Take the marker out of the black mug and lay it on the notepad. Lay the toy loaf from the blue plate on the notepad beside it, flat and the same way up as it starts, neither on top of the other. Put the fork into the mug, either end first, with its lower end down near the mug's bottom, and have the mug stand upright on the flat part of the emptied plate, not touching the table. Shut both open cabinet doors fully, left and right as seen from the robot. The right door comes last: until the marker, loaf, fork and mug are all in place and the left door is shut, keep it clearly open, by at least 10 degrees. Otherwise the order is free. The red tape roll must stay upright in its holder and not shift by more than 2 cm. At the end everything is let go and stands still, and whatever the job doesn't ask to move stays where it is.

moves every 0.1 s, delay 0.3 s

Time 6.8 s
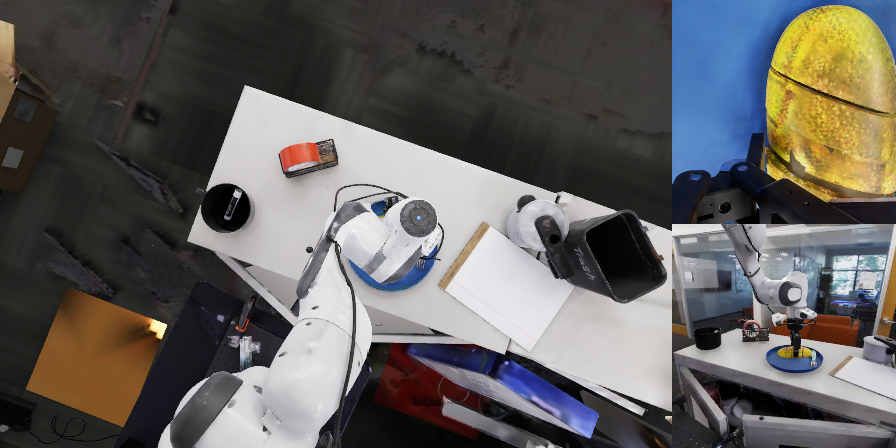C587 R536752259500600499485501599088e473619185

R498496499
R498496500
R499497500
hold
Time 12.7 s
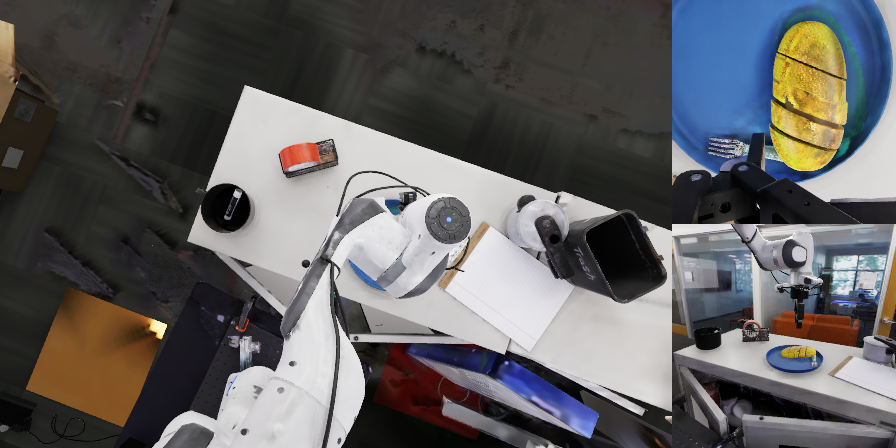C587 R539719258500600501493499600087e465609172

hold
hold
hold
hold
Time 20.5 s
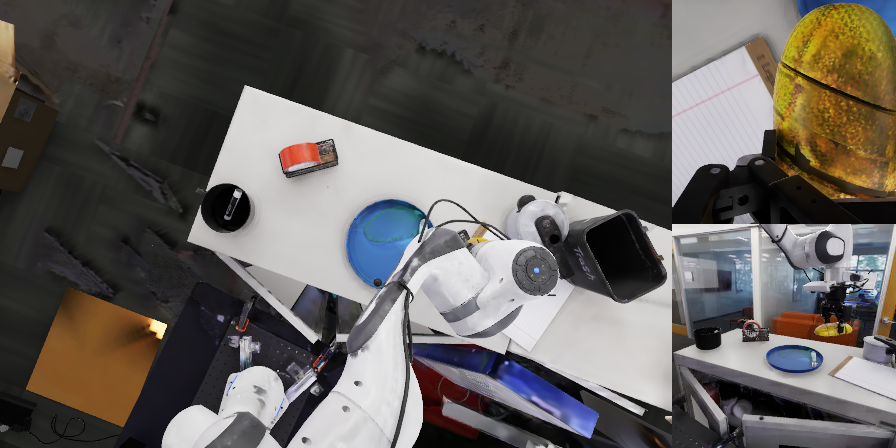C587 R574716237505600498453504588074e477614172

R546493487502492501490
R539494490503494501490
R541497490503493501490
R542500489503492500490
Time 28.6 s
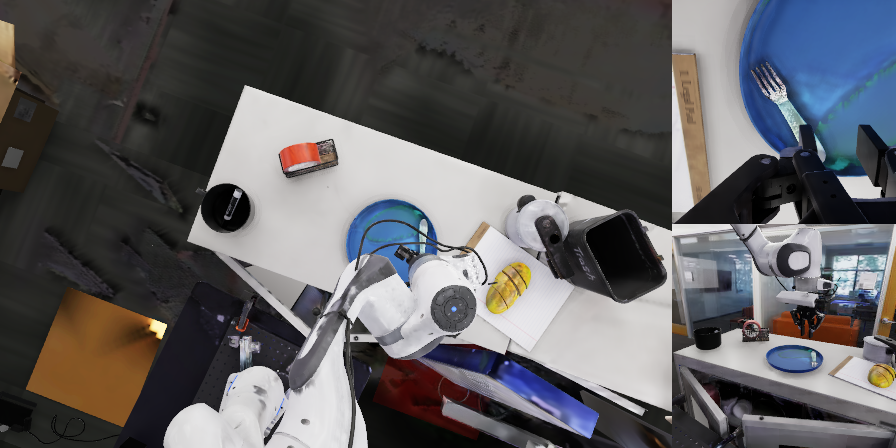C587 R545721240507599516416497555032e462604159

R458497505502501495500
R457497505502501496500
R457497504502501496500
R453497506502501496500
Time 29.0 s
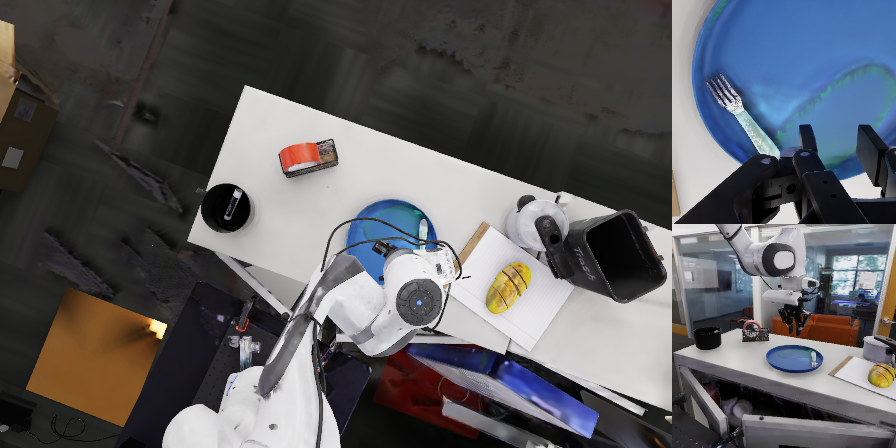C587 R534721244508598517416497555032e456602156

R460498504502501495500
R459498505502501495500
R458498505502501495500
R454498506502501496500
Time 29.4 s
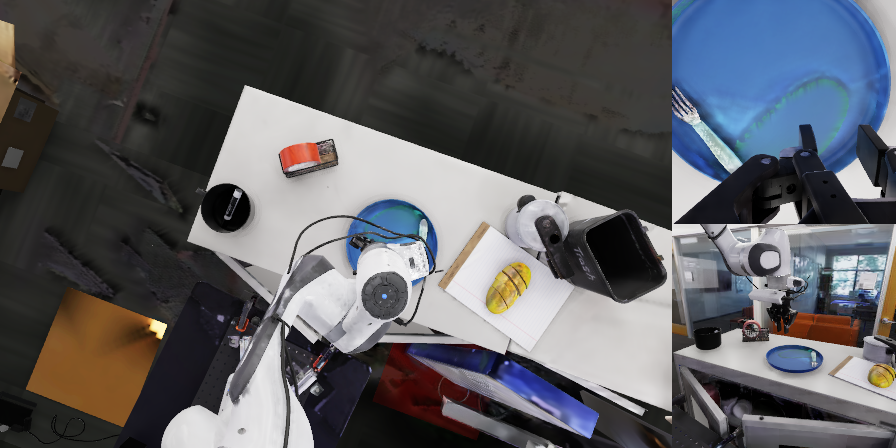C587 R522720247508598518416497555032e451601153

R461498505502501496500
R460498505503501496500
R459498505503501496500
R455499506503501496500
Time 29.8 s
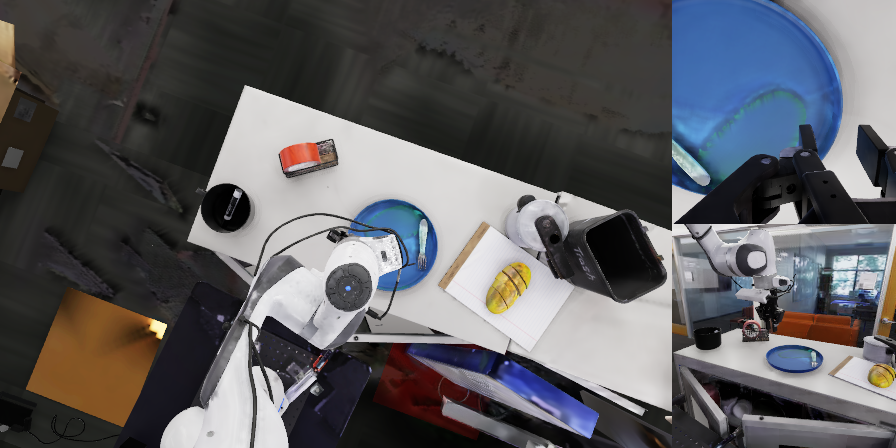C587 R510720250509598518416498555032e447601151

R462499504502500496500
R461498505502500495500
R460498506503501495500
R455499507503501496500
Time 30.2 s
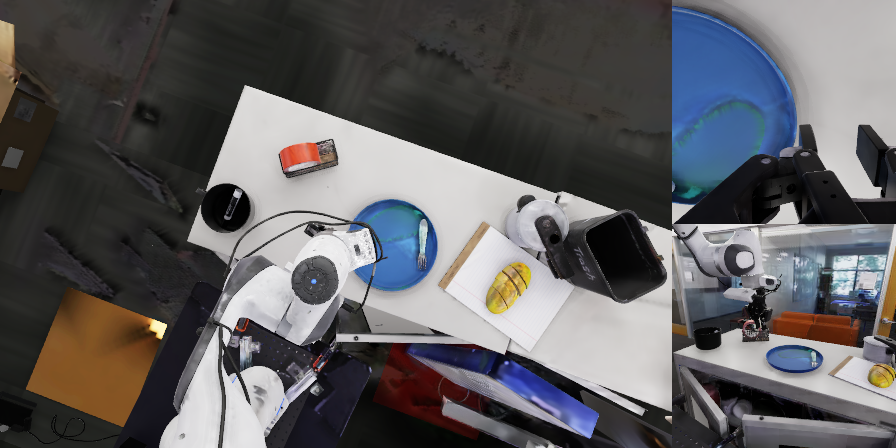C587 R498720254509598519416497554032e443600149

R462499505503501496500
R462499505503501496500
R461499506503501496500
R457500507503500496500
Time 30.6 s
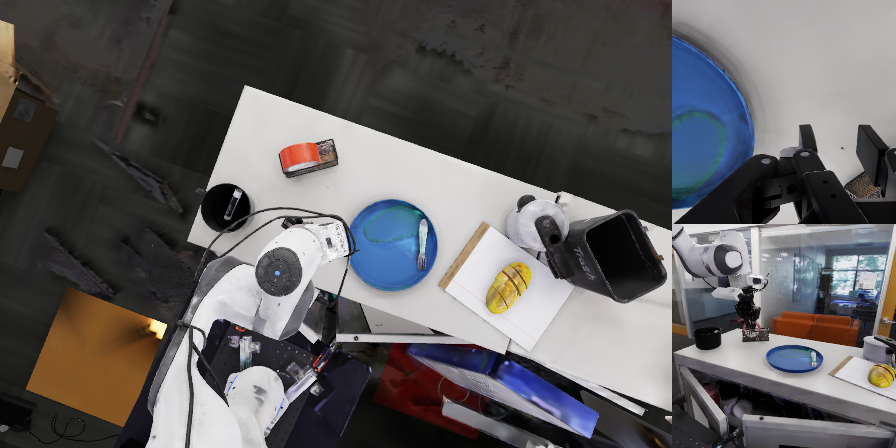C587 R486720257510598520416498554032e440600148

R464500505503500496500
R463500505504500496500
R462500506504501496500
R457500508504501496500
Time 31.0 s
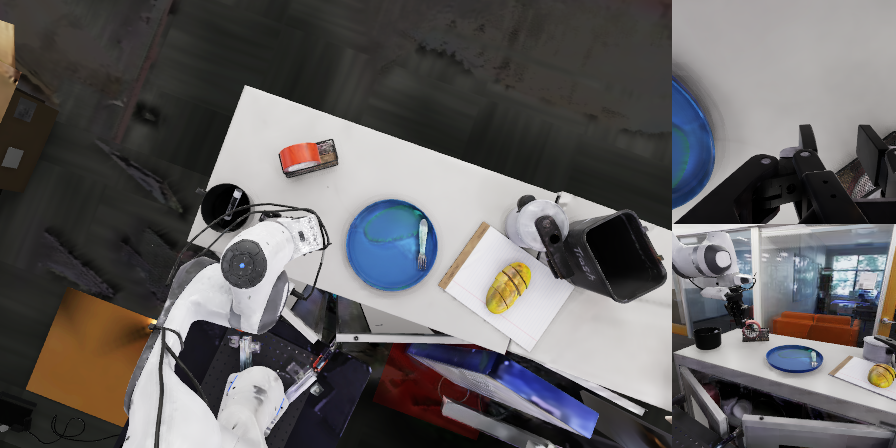C587 R474719260511597520416499554032e438601147

R464500506503501497500
R463499507504500497500
R462499509504500497500
R457499512504500497500
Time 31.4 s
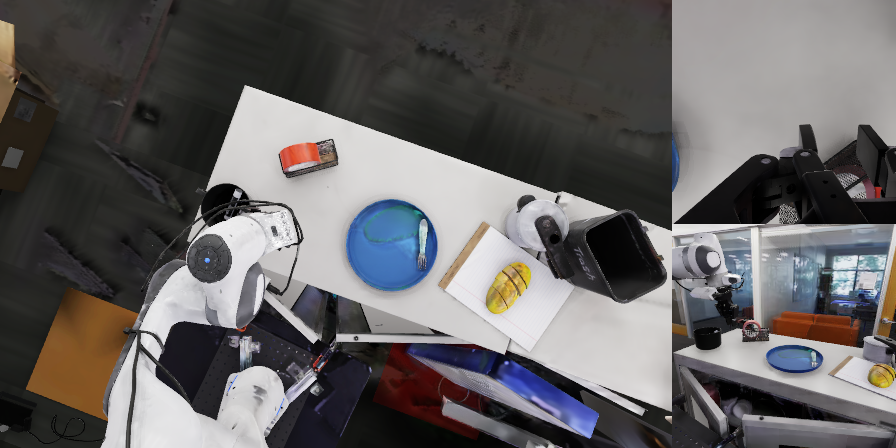C587 R462720263513597521416499554032e436601147

R463499511504500497500
R463499512504500498500
R466501512504500498500
R467502513504500498500
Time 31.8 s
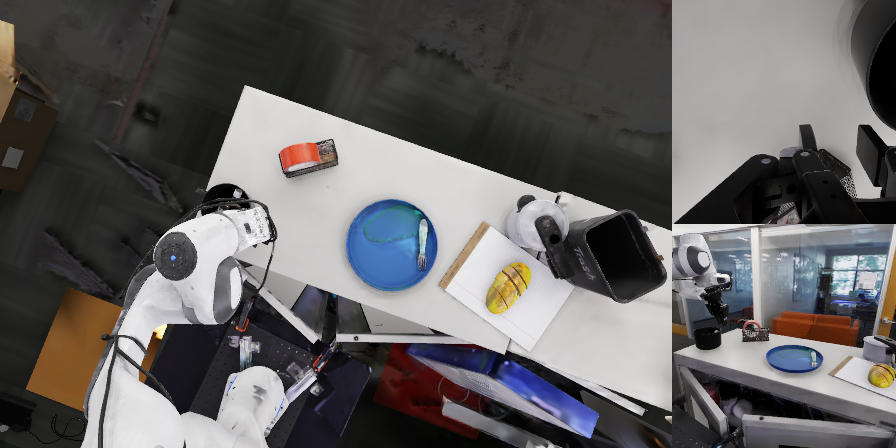C587 R451720265514596523416500554032e434601147

R469503512503500499500
R473503511503500499500
R480502510
R483503509
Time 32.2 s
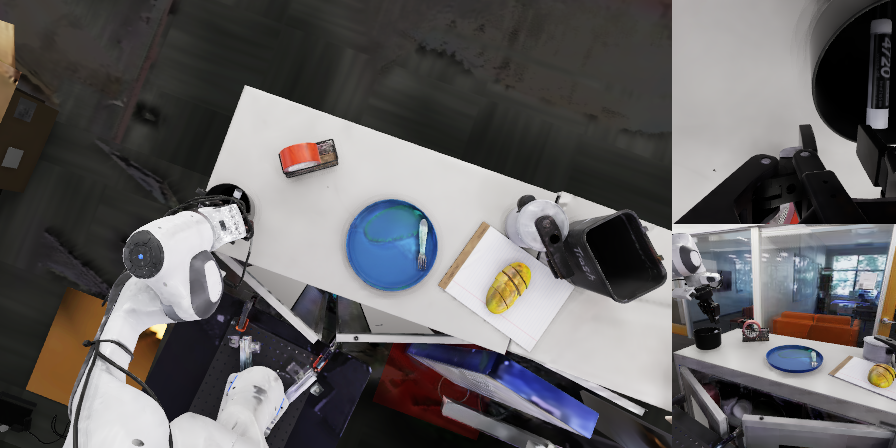C587 R441719268516596525415500553032e433601148

R485503507503500499500
R486503507503500499500
R486503506503500499500
R486503507504499499500
